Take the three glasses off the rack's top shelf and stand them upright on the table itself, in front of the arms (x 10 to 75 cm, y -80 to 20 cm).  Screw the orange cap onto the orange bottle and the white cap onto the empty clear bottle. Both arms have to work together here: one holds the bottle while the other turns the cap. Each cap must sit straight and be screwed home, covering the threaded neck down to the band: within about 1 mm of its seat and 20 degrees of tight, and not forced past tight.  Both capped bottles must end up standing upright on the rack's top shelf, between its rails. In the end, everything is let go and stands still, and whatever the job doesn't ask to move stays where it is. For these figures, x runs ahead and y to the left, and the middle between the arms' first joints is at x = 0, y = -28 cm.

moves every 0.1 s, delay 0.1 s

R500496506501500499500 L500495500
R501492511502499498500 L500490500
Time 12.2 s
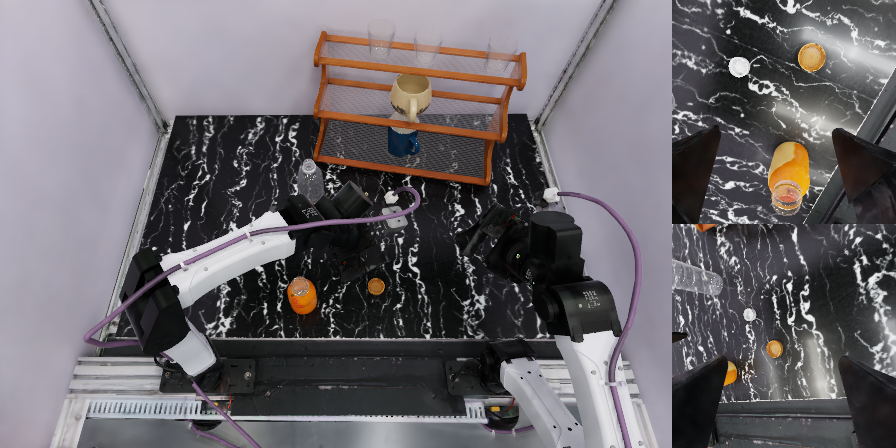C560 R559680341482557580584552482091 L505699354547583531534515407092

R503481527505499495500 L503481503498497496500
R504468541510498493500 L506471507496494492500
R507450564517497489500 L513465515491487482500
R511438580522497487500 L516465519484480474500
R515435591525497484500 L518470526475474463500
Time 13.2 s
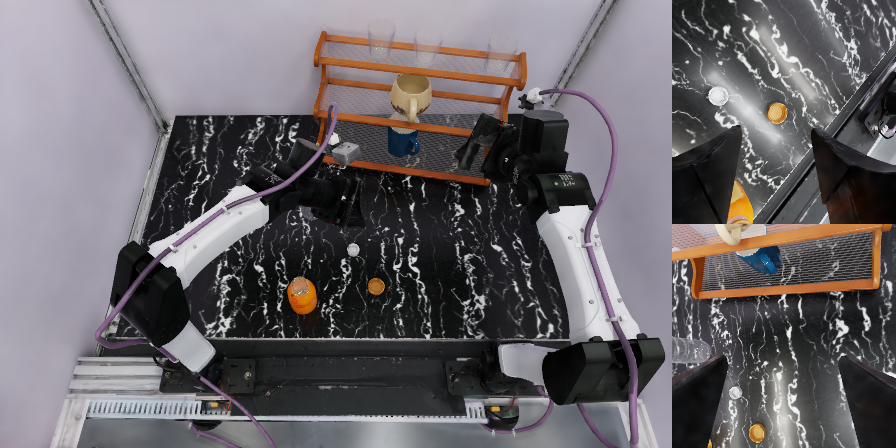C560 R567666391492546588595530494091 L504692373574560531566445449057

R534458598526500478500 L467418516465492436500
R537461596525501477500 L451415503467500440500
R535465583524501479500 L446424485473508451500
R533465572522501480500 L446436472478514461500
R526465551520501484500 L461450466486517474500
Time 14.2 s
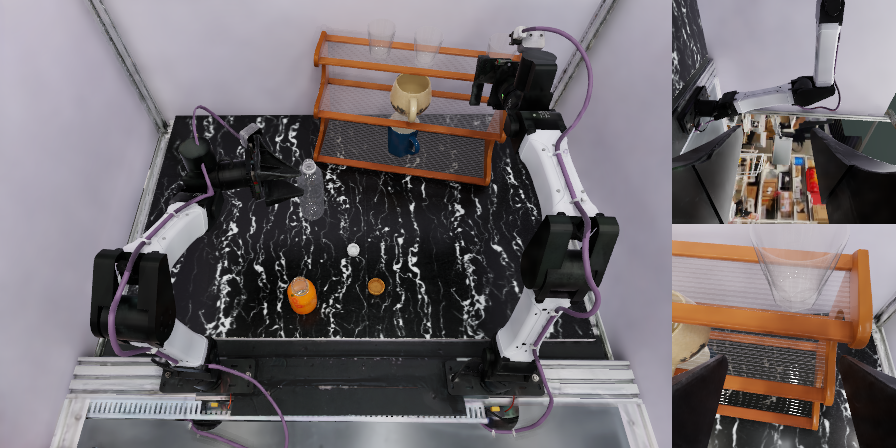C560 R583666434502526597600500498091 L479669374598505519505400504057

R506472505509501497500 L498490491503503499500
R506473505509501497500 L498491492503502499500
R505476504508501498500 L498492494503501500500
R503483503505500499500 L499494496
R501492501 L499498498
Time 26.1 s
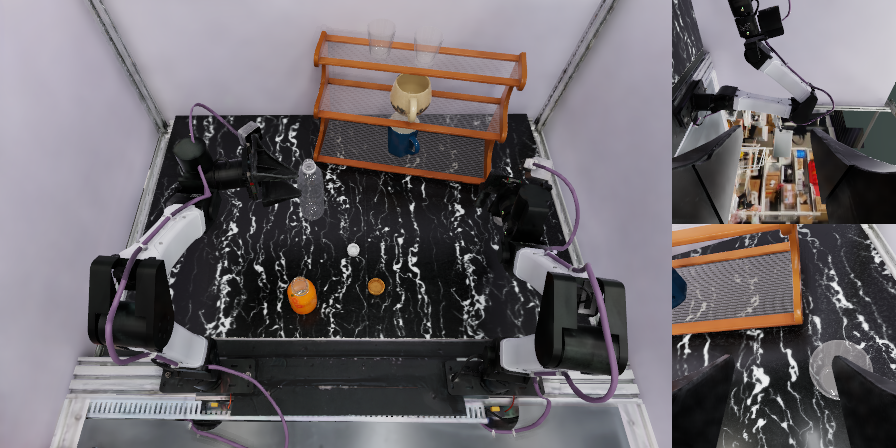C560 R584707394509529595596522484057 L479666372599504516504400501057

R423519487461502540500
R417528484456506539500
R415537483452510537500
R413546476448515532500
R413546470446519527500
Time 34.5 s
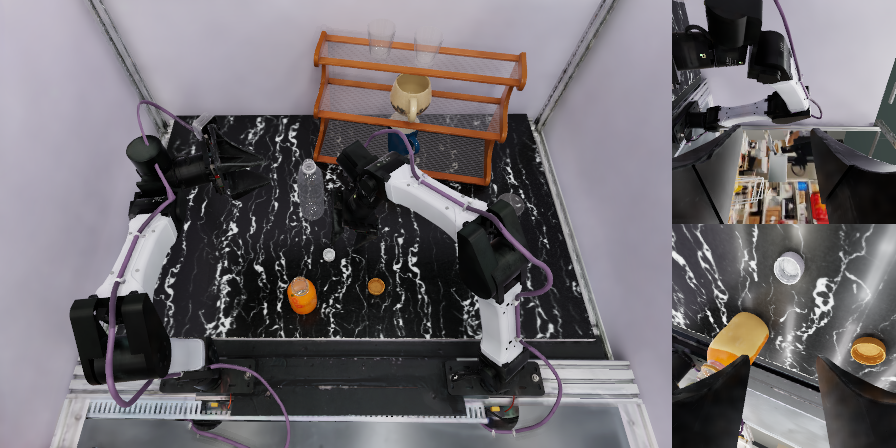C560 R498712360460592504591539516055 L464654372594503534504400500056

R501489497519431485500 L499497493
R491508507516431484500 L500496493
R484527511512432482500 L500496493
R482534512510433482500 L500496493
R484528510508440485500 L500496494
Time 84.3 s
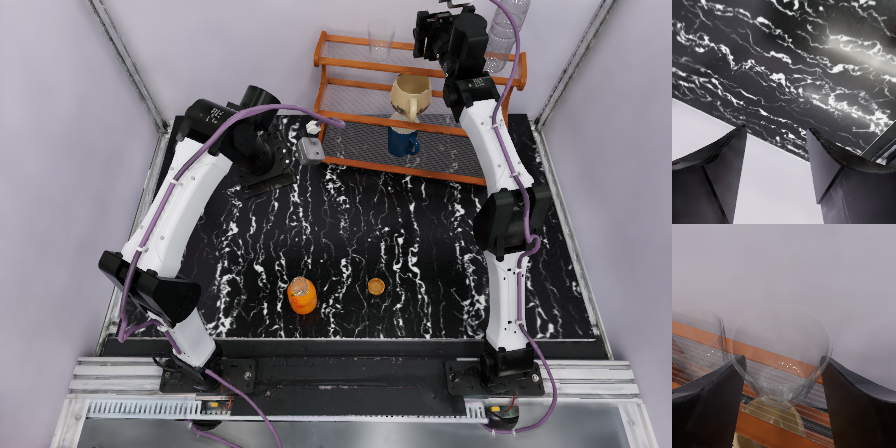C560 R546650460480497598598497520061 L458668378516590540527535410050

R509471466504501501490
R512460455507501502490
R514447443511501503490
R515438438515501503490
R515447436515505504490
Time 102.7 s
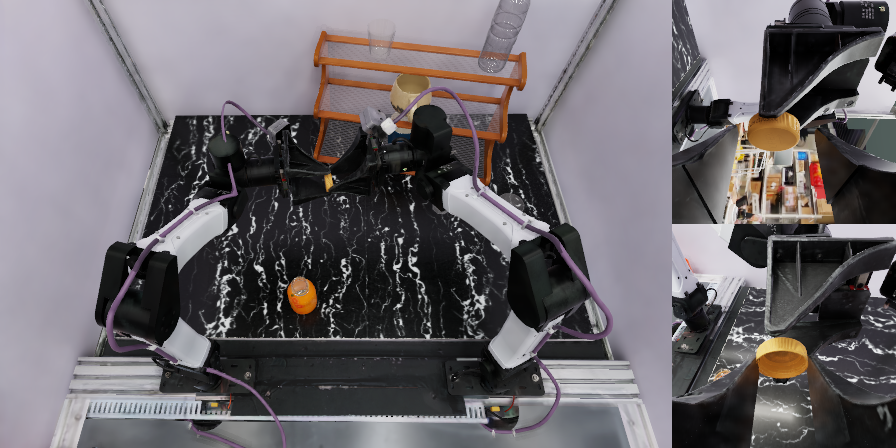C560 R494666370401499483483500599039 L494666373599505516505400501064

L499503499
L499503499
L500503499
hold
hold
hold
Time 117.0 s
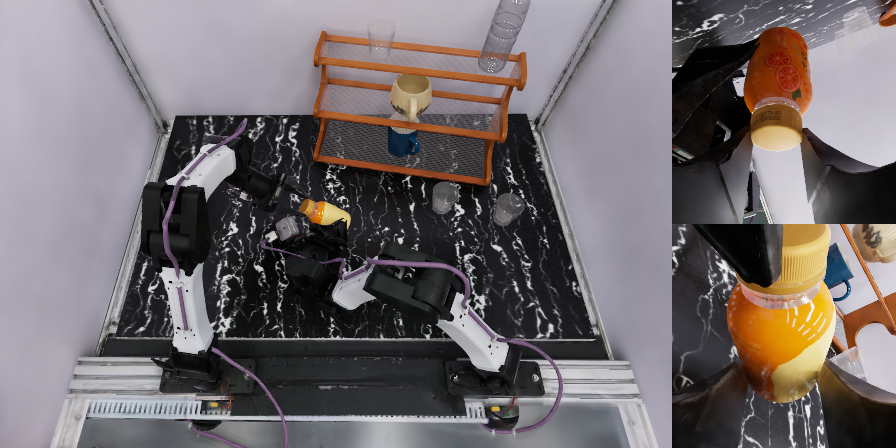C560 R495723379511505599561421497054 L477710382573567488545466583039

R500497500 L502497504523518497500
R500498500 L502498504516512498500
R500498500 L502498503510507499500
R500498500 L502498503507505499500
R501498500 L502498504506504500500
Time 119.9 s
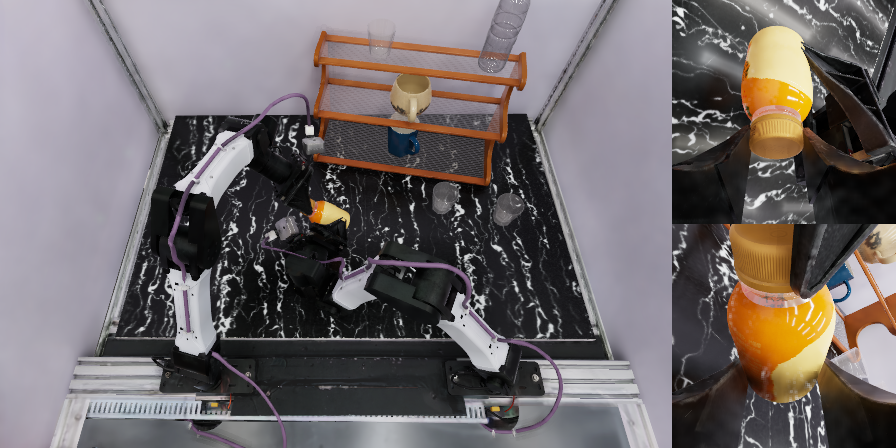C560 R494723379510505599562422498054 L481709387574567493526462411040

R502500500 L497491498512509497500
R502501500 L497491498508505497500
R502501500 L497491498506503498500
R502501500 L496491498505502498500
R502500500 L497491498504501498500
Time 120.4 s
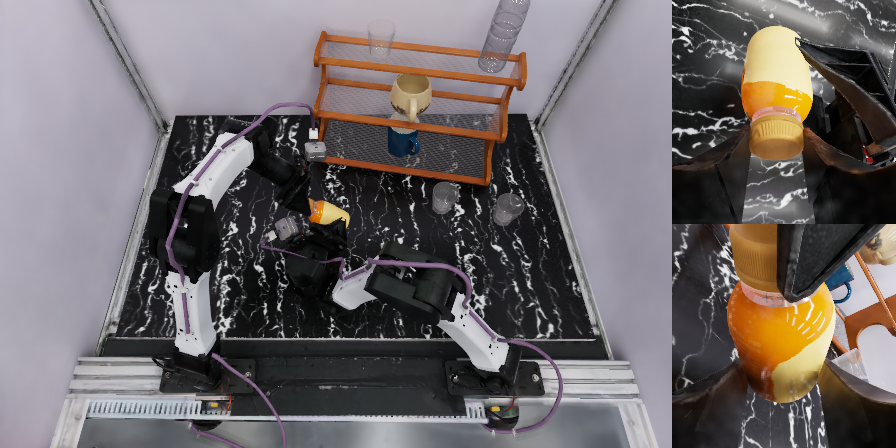C560 R494723379510505599562422498054 L481708387575566493519469407040

R502501500 L497492498503500498500
R503501500 L497493498
R503502500 L498494498
R503503500499501497490 L500495498
R503504500499500497490 L500496497
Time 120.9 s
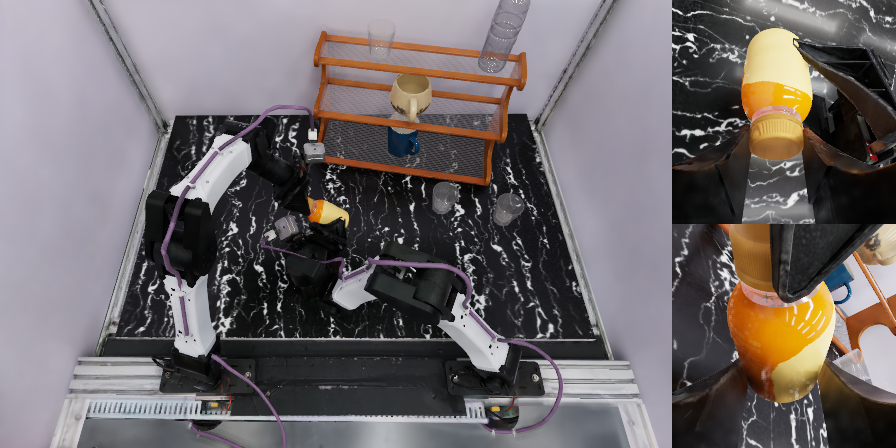C560 R494722379509504599564423497054 L481707387575566495516474405040

R503504500499500497490 L500497497
R503504500499500497490 L500497498
R503504500499500497490 L500497498
R503504500499500497490 L500497499
R502504500 L500497499
R502504500 L501497499
R502504500 L501497499
R502504500 L501497499
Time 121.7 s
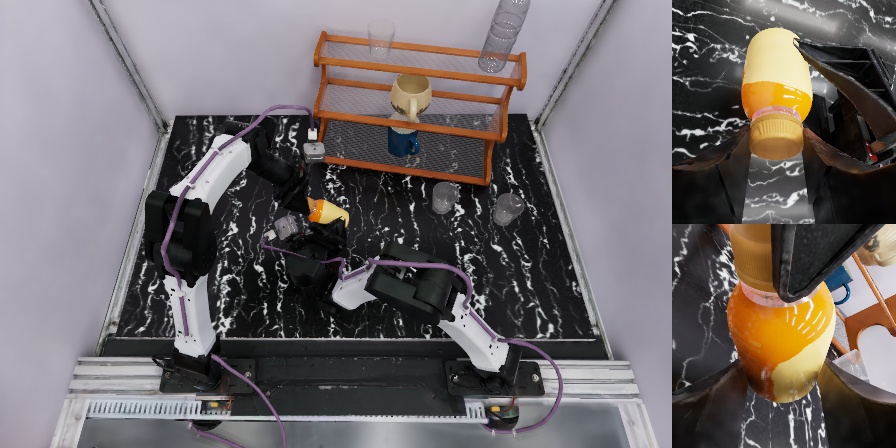C560 R494722379509504599563422497054 L481707387575566495516474405040

R501504499 L501497499
R501504499 L501498499
R501504499 L501498499
R502504500 L501498499
R502504499 L501498499
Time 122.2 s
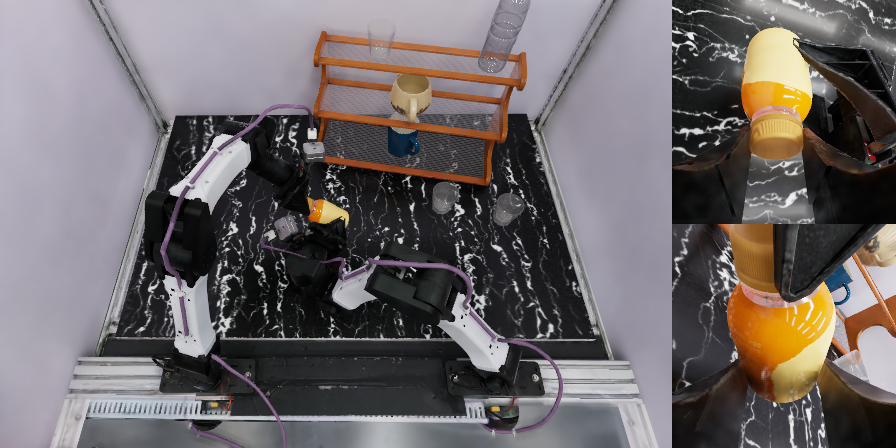C560 R494722379509504599563422497054 L480707387575566495517473405040

R502504499 L501498499500501499514
R502504499 L501498499499501499510
R501502500 L501500500500501500507
R498497501501500503490 L499505502
R497497501501500503490 L499507502
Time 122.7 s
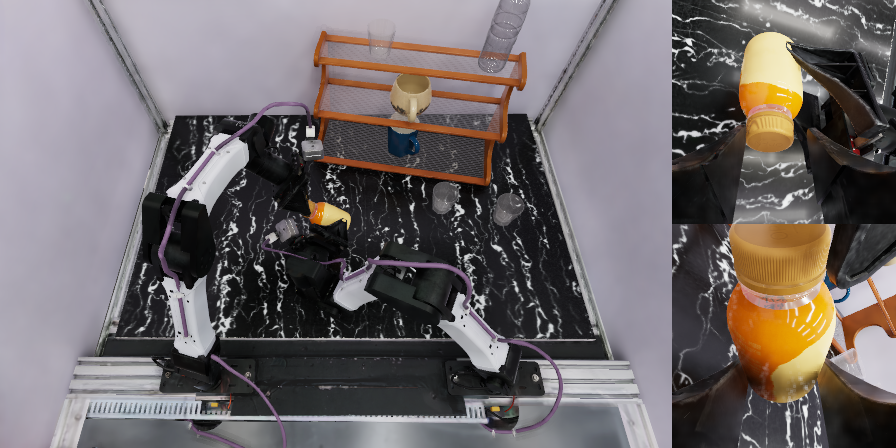C560 R495723379509506599560420499054 L481704386577564495516472405051

R497497501501500503490 L499507502
R497497501501500503490 L496504503
R497497501501500503490 L492501503
R497497501 L483493504
R498497501 L473489504
R499492506501500504490 L458480503500498502500
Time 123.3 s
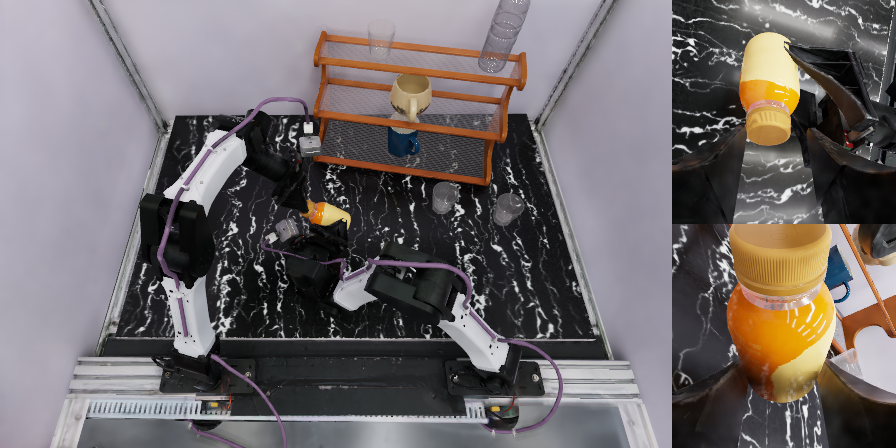C560 R495723379509506599560420499054 L479700387577564496517473405051

R501487510500500505490 L448475499500496502500
R505473521500499508490 L440472490500492501500
R510458531500498511490 L436466483503489501500
R520434542501498517490 L442466477505488501500
R527418548502497522490 L450468473507488501500
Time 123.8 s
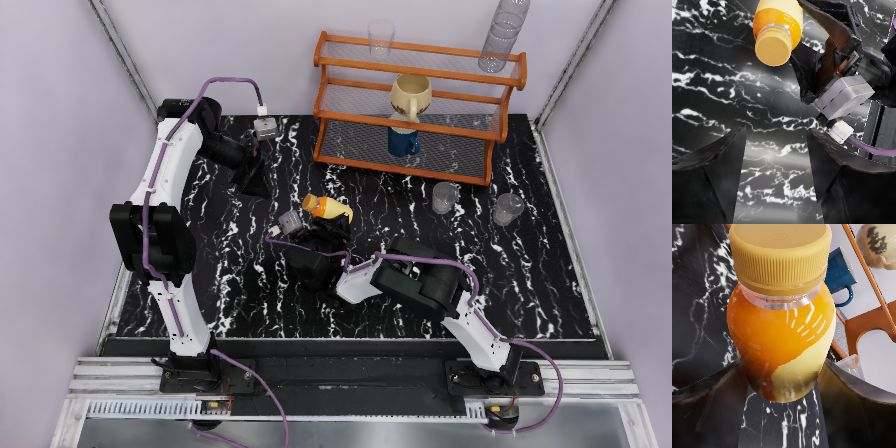C560 R498718385509508599563422501054 L454686387576564510532477408051

R535412545502495523490 L466482475504492501500
R540414541501494523490 L477496482501494501500
R544422533499492522490 L490506491
R546427528498491521490 L495512496
R547435528498490522490 L498511499
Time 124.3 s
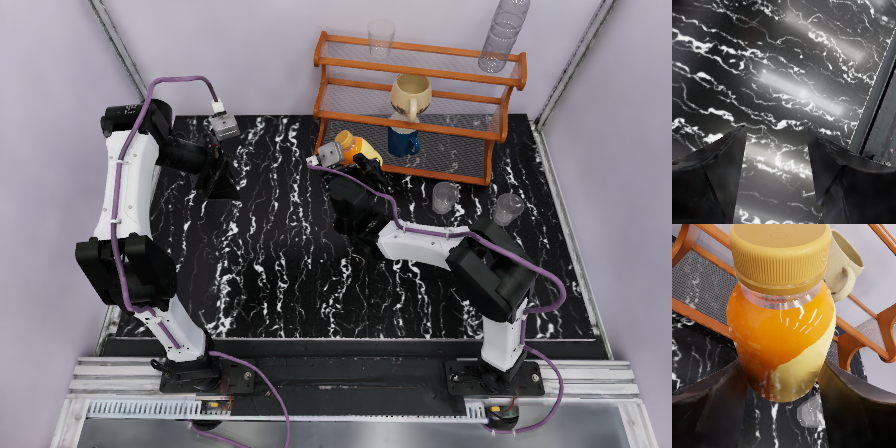C560 R516687402506508600582443500054 L445678381574563521540482410051

R547440530498490523490 L498510500
R548448538498489525490 L498509500
R548454544498489526490 L497509500
R549457546498488526490 L497508500
R550458544499487527490 L498506501
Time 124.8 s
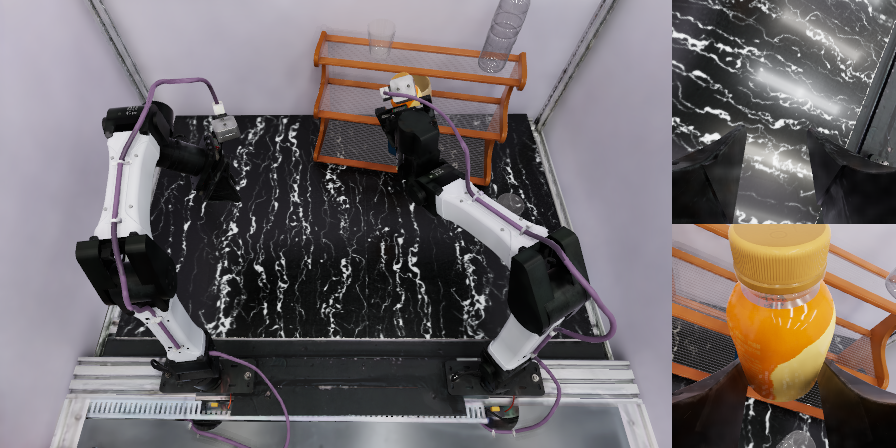C560 R541666420500509600595469503054 L445679380575564520540481410051

R541464544499487525490 L498504502
R533476546498487522490 L499502502
R515494551496487516490 L499501502
R504506554496489512490 L499501502
R492512555497491507490 L499501501
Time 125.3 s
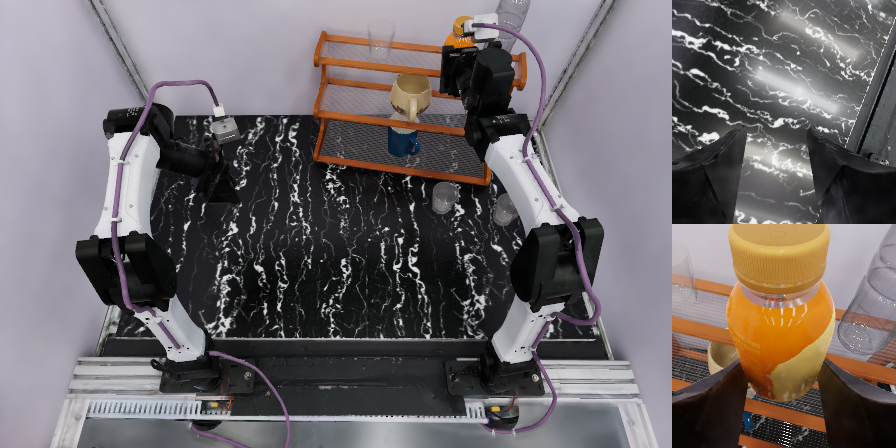C560 R560654439492506599599493508054 L445680380575564519540481410051

R486514554498493505490
R487513544499495503490
R490513534500497502490
R493514520
R496512513
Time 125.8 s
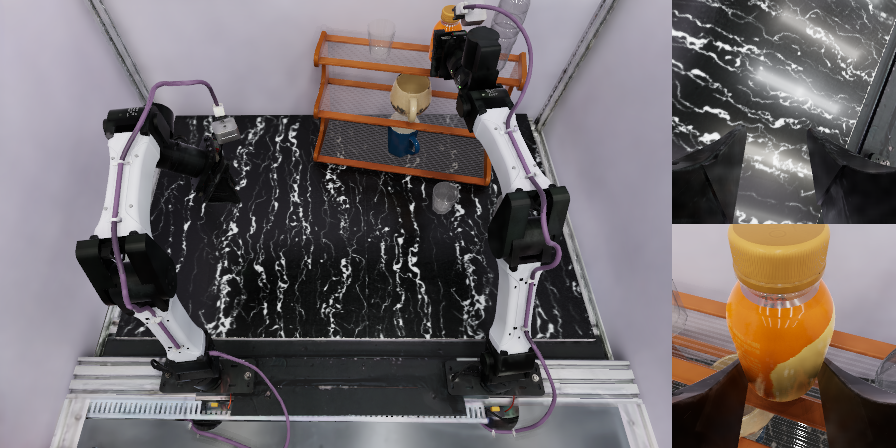C560 R556661455487510599599497514054 L445680380575564519540481410051

R497509508503499501490
R498507506504499501490
R497508505504499501490
R498508504504499501490
R498503504504499501490
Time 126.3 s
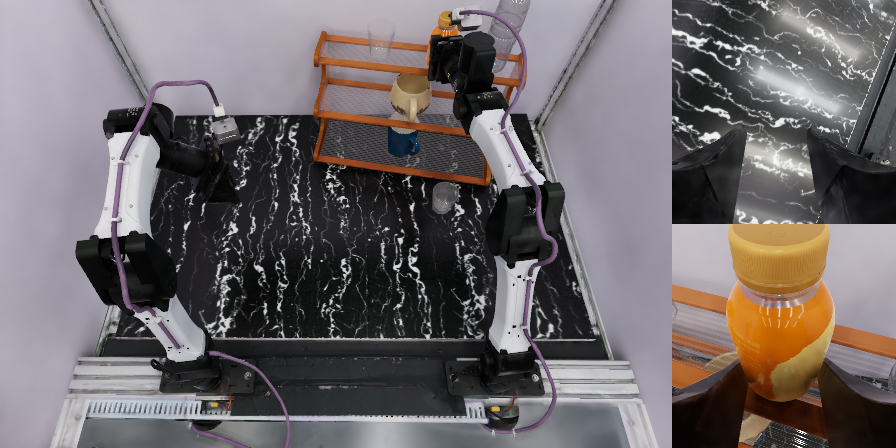C560 R556665457487511599599497514054 L444680380574564519540481410051

R498502503
R498502501
R498502501
R499503502
R499502501
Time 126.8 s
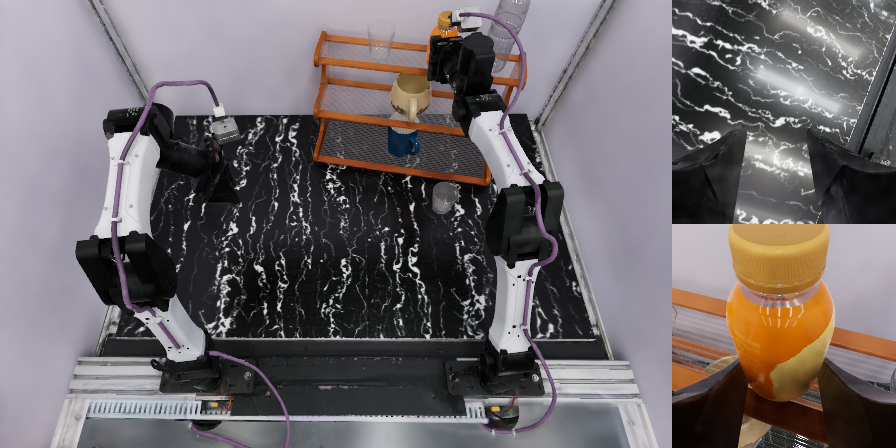C560 R555665458487508599599497514054 L444680380574564519540481410051

R499502500
R499502500
R499502500
R499502499
hold
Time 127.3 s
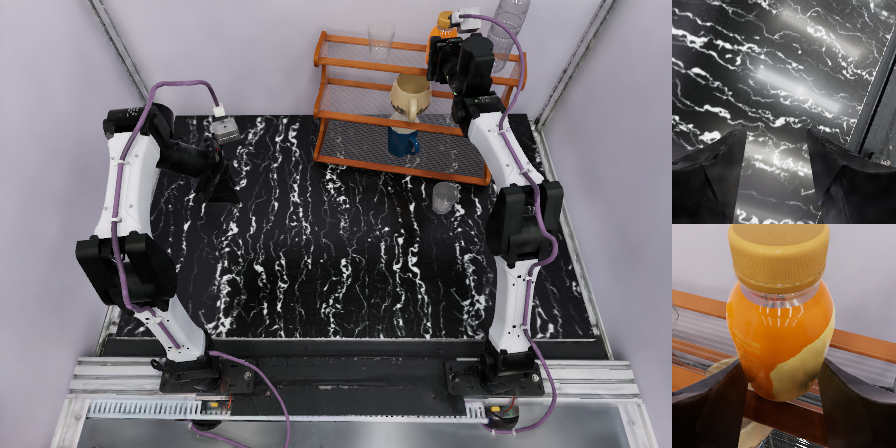C560 R555666458486507599599497514054 L444680380574564519540481410051

R499502499
hold
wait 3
R500502500499500500537
R501502500499500500537
R501501500499500500532
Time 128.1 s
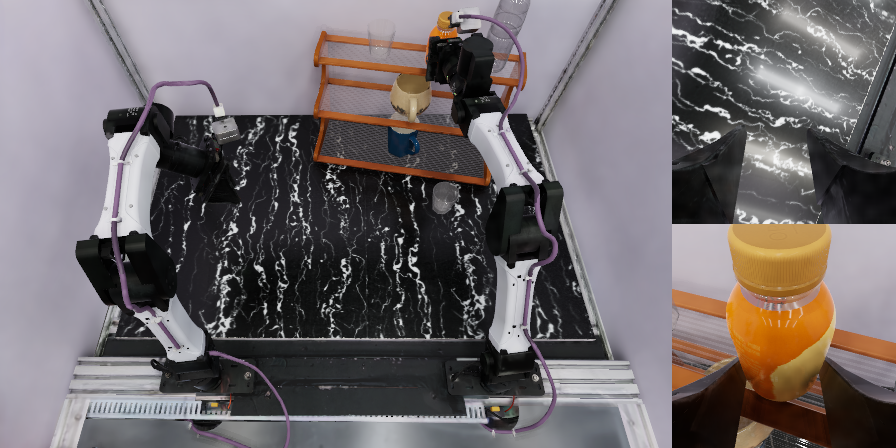C560 R555667458485508599599498515087 L444680380574564519540481410051

R501498500
R500495501
R500495501
R501495501
R502494498
R502494495
R502492487
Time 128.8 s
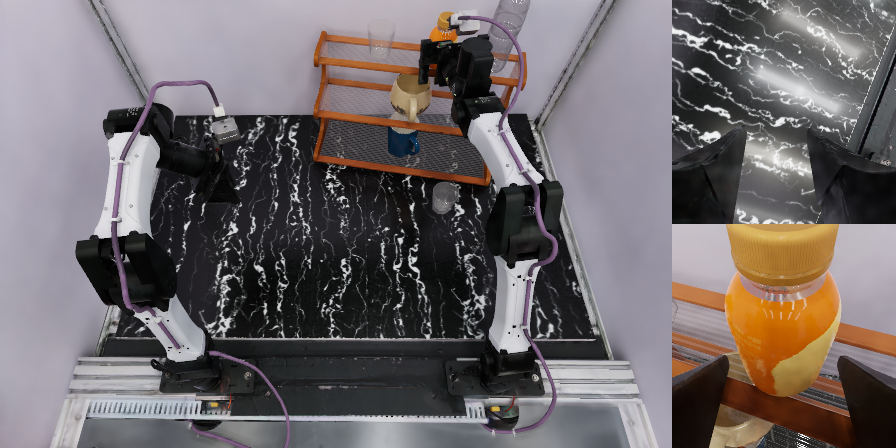C560 R555668458485509598599498515089 L444680380574564519540481410051

R503487478
R500482466502499500500
R497480459
R481478462504495499500
R466477467506493500500
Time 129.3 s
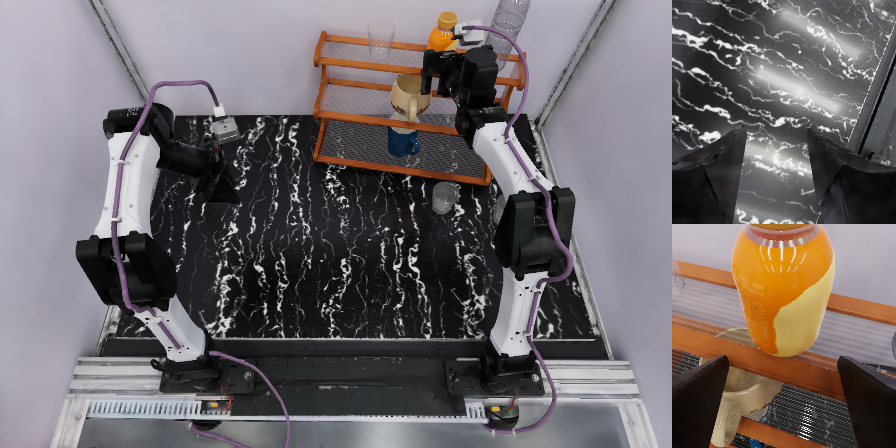C560 R555668447485512598599499515089 L444680380574564519540481410051

R443475483510489501500
R429476496513487502500
R433476508516488502500
R441478517517491503500
R460484522515494503500
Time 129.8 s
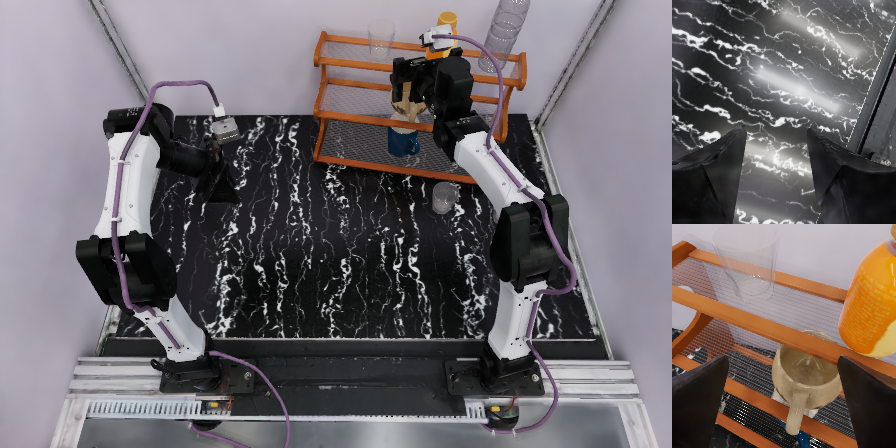C560 R532664444470502595595499530089 L444680380574564519540481410051

R474485521513497503500
R487482514511499502500
R493478508510499502500
R495478504509500501500
R495481503507500501500
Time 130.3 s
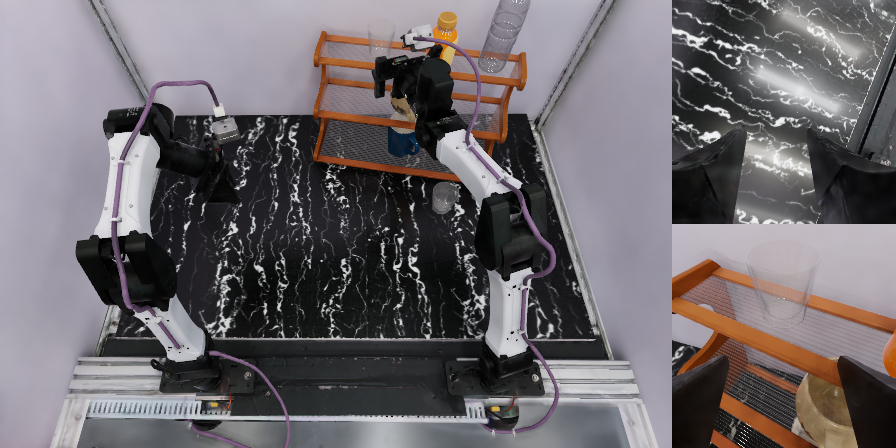C560 R526664449468496595595499532089 L444680380574564519540481410051

R495484502506500501500
R496485502506500501500
R496489502505500500500
R498495502
R500500502
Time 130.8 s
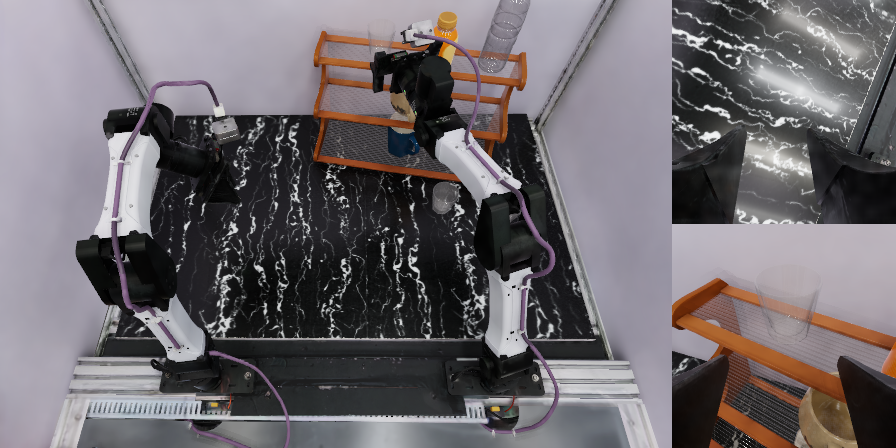C560 R525660449467490594594498533089 L444680380574564519540481410051

R501503502
R501503501
hold
hold
hold
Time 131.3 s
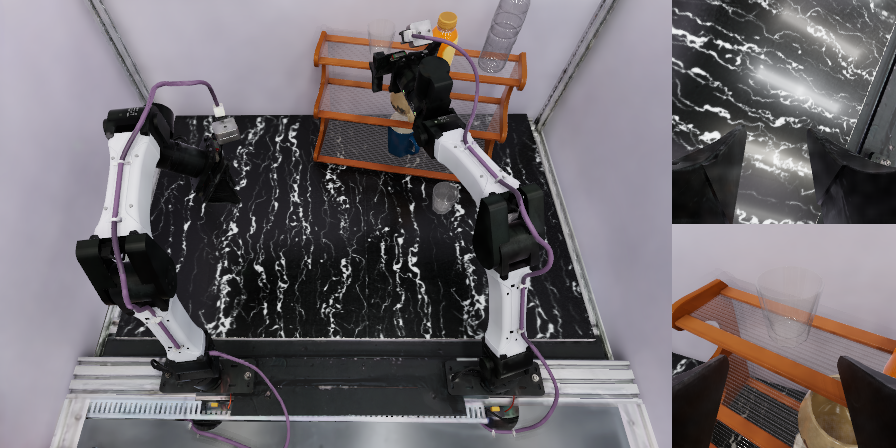C560 R525660450467490594594497533089 L444680380574564519540481410051

hold
R500499503
R500497507501500501500
R498497515502500501500
R497501521502500501500
R496505526501501501500
R496508527500501501500
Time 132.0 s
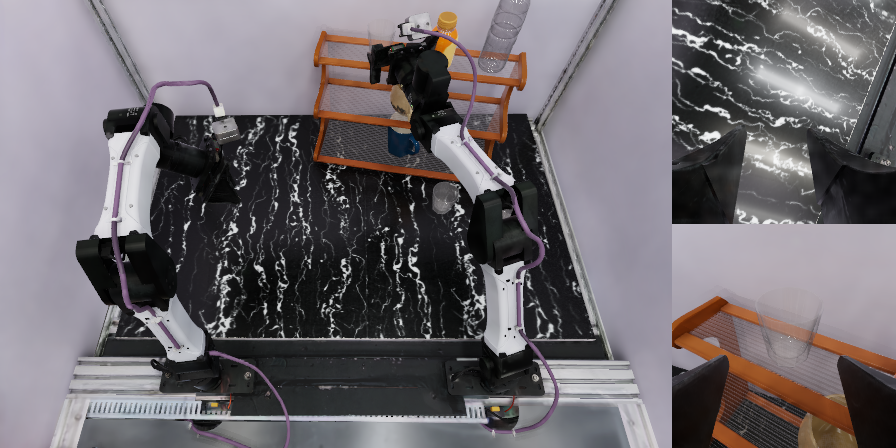C560 R523657456467484593594497533089 L444680380574564519540481410051

R497510525
R497511522
R498513519496500499500
R499514517495500499500
R499516514495500498500
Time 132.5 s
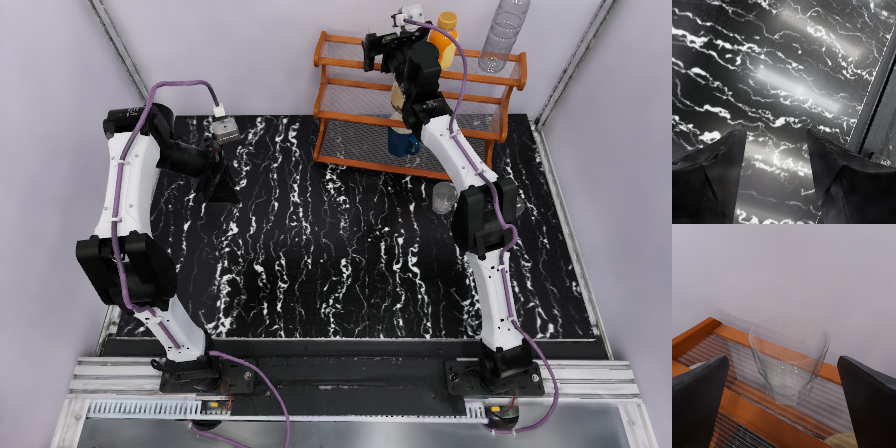C560 R520656465468480593595497532089 L444680380574564519540481410051

R500517512494500498500
R501517509494500498500
R502516507494501498500
R502515504494501499500
R502513502495501499500
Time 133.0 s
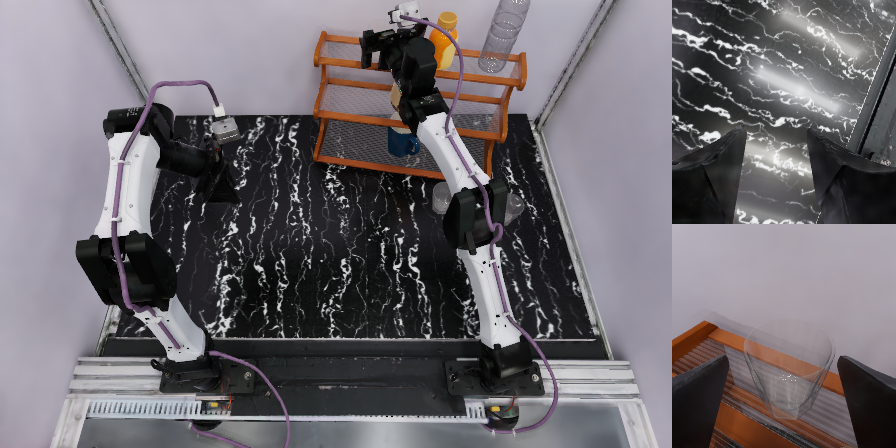C560 R520658468468481593595497532089 L444680380574564519540481410051

R503512502495500499500
R503511502496500499500
R503511502496500499500
R502509501497500499500
R501507501
